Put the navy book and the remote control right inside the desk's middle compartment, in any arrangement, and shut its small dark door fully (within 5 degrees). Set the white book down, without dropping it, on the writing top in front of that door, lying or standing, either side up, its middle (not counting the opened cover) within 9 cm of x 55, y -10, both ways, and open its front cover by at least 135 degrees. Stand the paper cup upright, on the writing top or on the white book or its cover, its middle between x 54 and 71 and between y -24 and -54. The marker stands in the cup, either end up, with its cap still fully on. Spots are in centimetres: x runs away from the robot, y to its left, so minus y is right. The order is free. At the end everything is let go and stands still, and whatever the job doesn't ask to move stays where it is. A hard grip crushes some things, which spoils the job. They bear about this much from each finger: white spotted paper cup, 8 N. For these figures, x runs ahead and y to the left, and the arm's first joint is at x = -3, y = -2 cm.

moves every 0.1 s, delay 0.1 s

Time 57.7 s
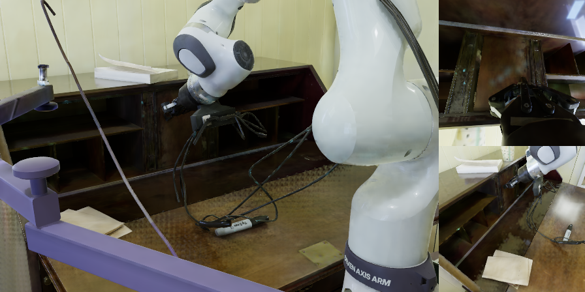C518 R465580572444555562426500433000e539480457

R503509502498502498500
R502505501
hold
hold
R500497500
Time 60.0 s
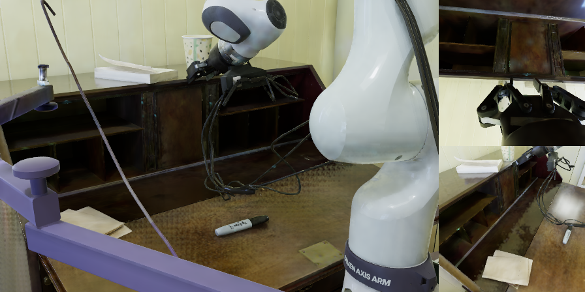C518 R488551578448550570421503439063e549468444

R528448507498500504520
R521463502498499503511
R515476498497499502500
R508494493497498501500
R503505490496498501500
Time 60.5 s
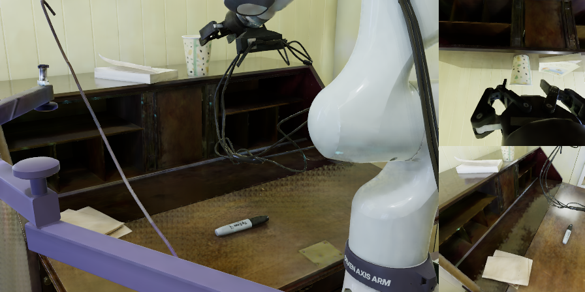C518 R497529585450547573419502442088e553465438

R501512488496497501500
R500513488497497501500
R501513488497497500500
R501513488497497500500
R501511489497497500500
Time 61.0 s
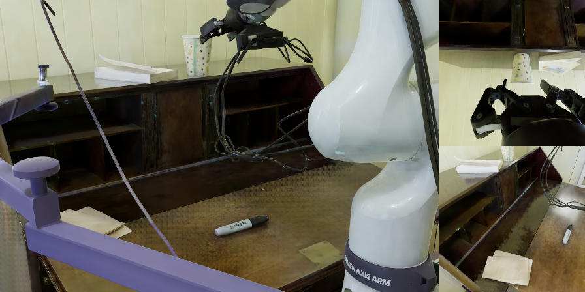C518 R497529585449547572419501442088e553464437

R502507491
R501502494
R500499496
R499498498
hold
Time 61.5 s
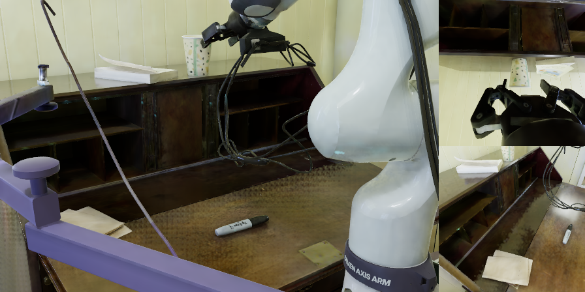C518 R498532583448549570420500440088e553464436

hold
R499501502
R499501502
R499501502
R499501502
R499501502
R500501502
R500501502
R498503504
R497505506
R492511513
R488516520
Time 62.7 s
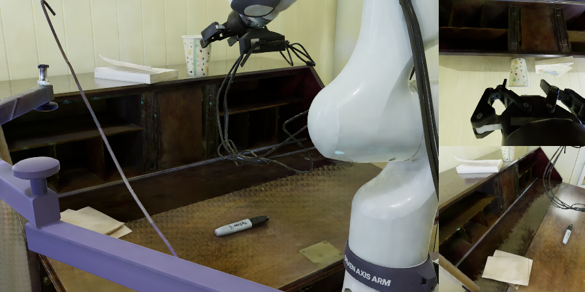C518 R497532582447549569420500440088e553464436

R483518527
R481520533
R485514529503502500500
R486510530503502499500
R487506529504502499500
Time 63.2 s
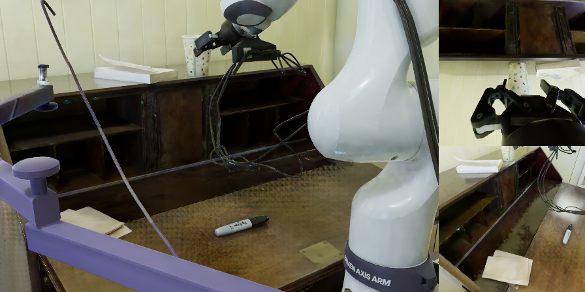C518 R492539587446550567421497439088e552467443

R489502526504502499500
R490502524503502498500
R491502523503502498500
R492501521503502498500
R492501520502503499500
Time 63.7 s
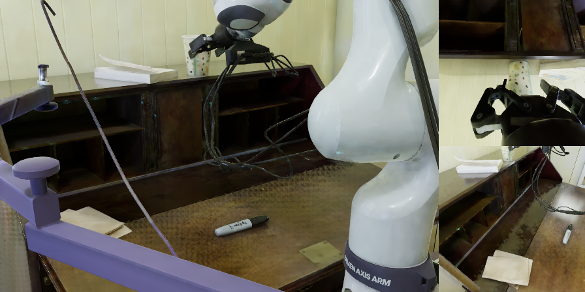C518 R488540593445549568421498438088e550471449

R495501517502503499500
R495500516502503499500
R495500516502503499500
R495500516501503499500
R496500515501503499500
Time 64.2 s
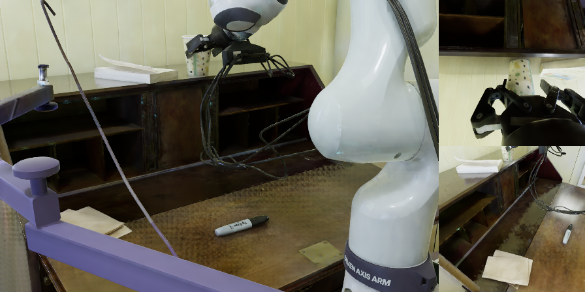C518 R486540595445549568422498438088e549473452

R497500514501503499500
R499500513502503499495
R500500511502503499495
R501500510502503498500
R501500509502503498500
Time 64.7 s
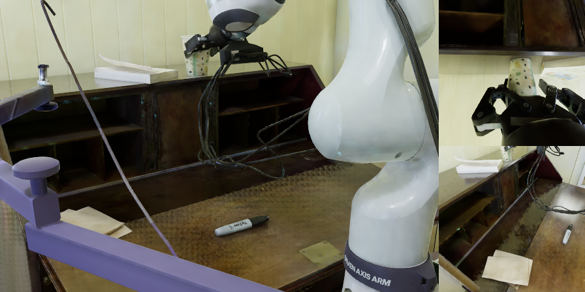C518 R485540597445549568421498438082e549474453

R501500509502503499500
R499501508
R500501506
R500501504
hold
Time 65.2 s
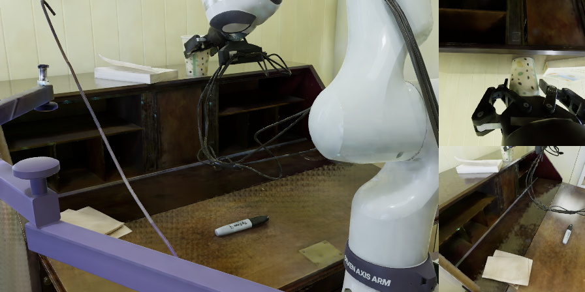C518 R485540599447549570420500440082e548475454

hold
R501498499
R500499498
R500499498
R500500498
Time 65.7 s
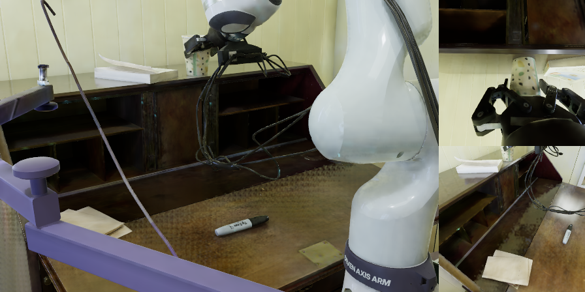C518 R485540600448548570419499441082e547475455

R500499498
R501499498
R501499498
R501499498
R501499498
R501499498
R501499498
R501499498
R501500498
R500498499
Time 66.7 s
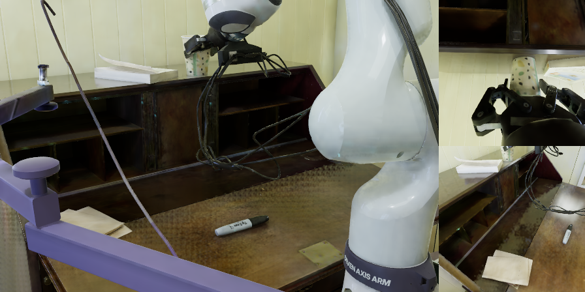C518 R485540600448548570420500440082e547475455

R500496499
R499490500
R498485501
R497477502
R496471502
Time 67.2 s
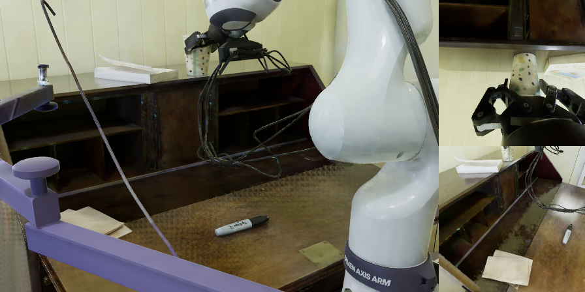C518 R486537600448548571420501440082e547474454

R496463499
R496457497
R497463496497499501500
R498472496497499501500
R497487496496499501500
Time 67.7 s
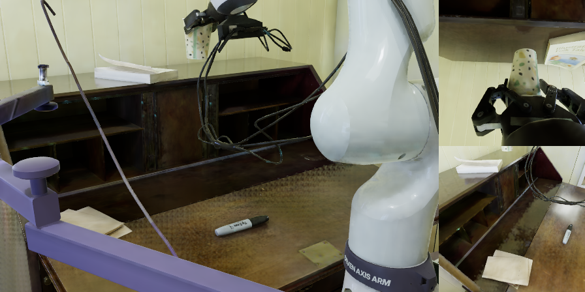C518 R486522601449547572419502441082e547472449

R497499497496499501500
R496506497496498500500
R496507497496498500500
R496507497496498500500
R496507497496499500500
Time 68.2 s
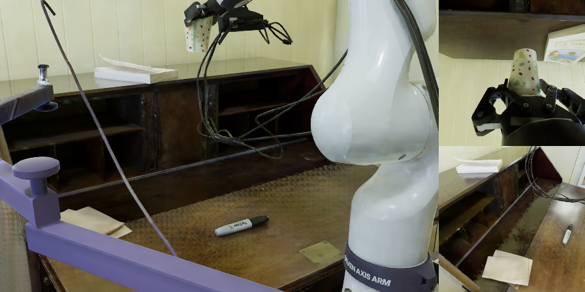C518 R486519600448547572419502441082e547471448

R497506498
R498505499
R499503499
hold
hold
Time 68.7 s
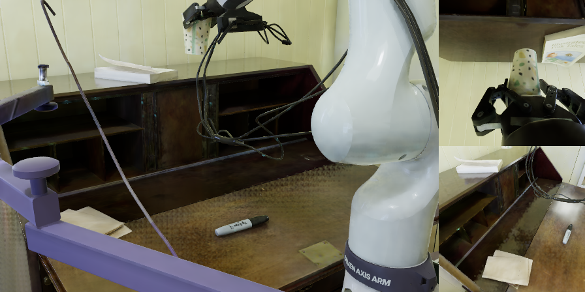C518 R485520600448549570420500440082e547471448

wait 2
R506501500
R513502499500501499500
R531506497500502498500
R547508493500503497500
R566513490500504497500
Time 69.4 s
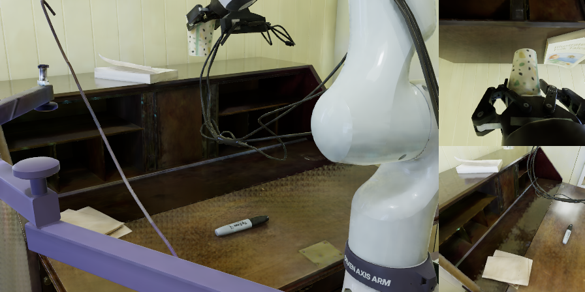C518 R489522600450550570418500442082e548470448

R577515486500505496500
R579523484500504497500
R575530484500504497500
R568541486500503498500
R562550489
